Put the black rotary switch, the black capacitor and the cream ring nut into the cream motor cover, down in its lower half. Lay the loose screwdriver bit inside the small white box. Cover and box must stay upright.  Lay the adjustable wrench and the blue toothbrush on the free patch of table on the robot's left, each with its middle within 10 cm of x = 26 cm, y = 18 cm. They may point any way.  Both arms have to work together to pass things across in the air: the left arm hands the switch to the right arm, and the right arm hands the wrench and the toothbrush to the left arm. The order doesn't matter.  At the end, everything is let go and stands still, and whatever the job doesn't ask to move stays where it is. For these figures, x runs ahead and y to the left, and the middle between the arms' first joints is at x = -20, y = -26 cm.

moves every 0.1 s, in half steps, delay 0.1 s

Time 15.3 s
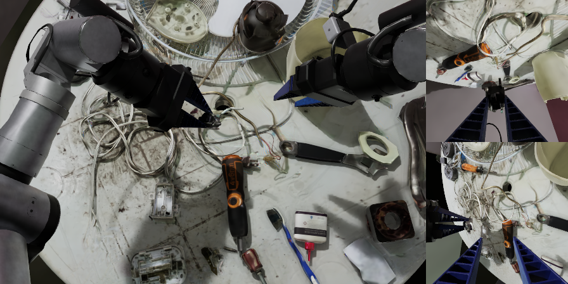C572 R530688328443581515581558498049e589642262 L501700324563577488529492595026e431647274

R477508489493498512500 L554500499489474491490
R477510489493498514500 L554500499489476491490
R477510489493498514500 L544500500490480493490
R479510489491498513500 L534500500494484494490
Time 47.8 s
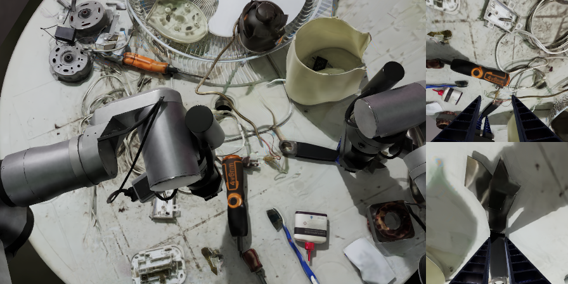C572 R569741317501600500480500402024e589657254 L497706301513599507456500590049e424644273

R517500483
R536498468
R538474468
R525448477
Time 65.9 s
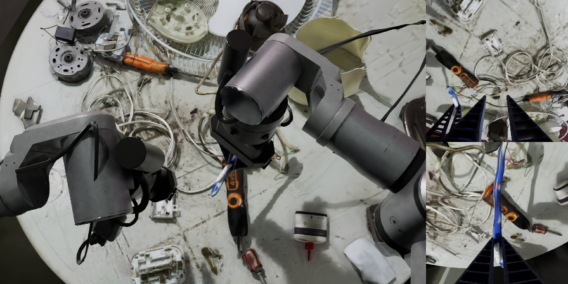C572 R509708305492599490576500435014e563634271 L477694297508598515415499553034e408638265

R492500504 L554500491498514500500
R492500504500504500490 L554500491498514502500e540484528
R496500504 L554502493500514502500e539480526
Re498488502 L552502495500514500500
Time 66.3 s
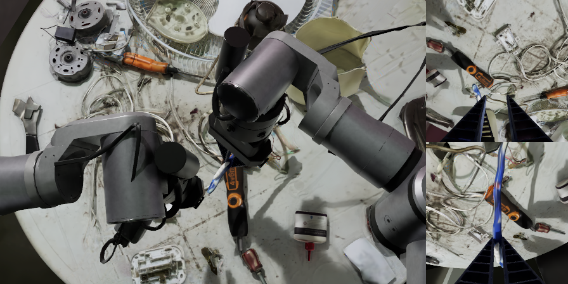C572 R508708306492599490574500433014e562634271 L488695294509599513421499561034e416638271

Re498488502 L548512501498512500500
R504502502 L543522510500508500500
L535526512
L527524513e523496509
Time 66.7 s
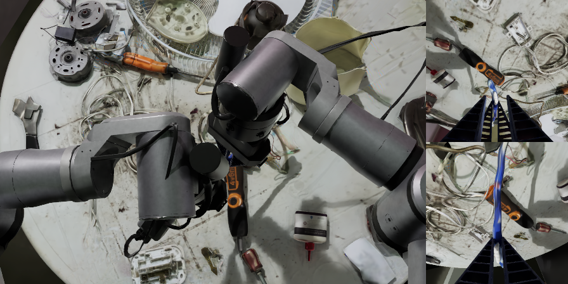C572 R507707306491599491574500433014e561633271 L497699294510599511425500566034e424638274

L515514511e512486507
L509512512
L509516512
L507512510
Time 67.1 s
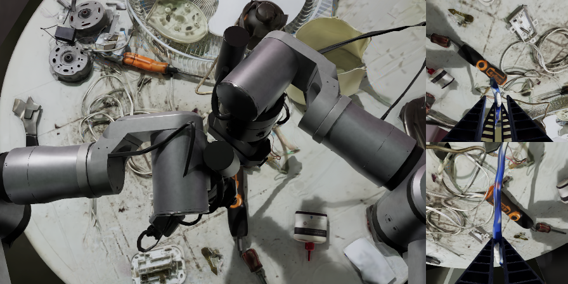C572 R507708306492599491574500433014e561633271 L500702296510599512425500566034e426638275

L504512508
L507512510
L504510508
L502508506
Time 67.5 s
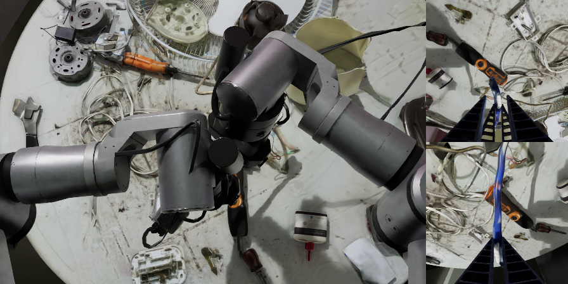C572 R507708306491599490574500433014e561633271 L500704297510599512425500566034e427639275

L502508504
L502508504
L502508504
L502508504
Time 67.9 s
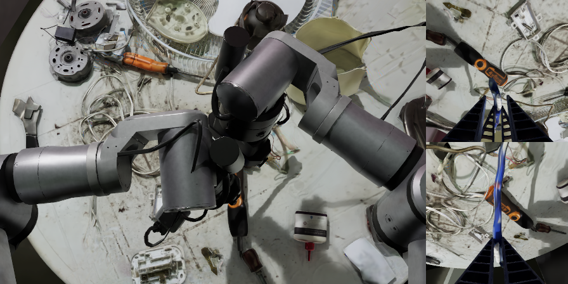C572 R507708306491599490574500433014e561633271 L501705298510599512425500566034e428640275

L502508504
L500508504
L500504504
hold
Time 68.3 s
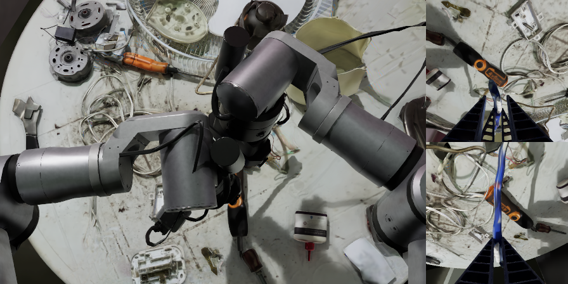C572 R507708306491599490574500433014e561633271 L501706298510599512425500566034e428641275

hold
hold
L500500502500502500466
L500500502500502500466
L500500502500500500481
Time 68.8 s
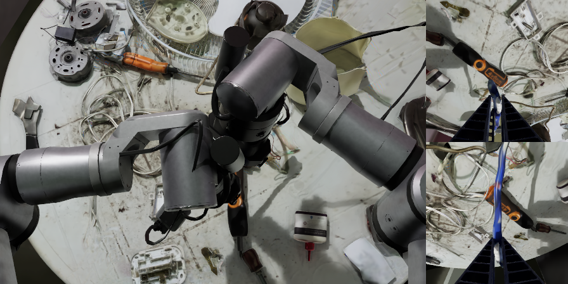C572 R507708306491599491574500433014e561633271 L501707298510599511425500567016e428641275

L500500502500500500486
L500500502500500500486
L498500502500500500486
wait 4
R500500500500500500522
R500500500500500500522
R498500500500500500516
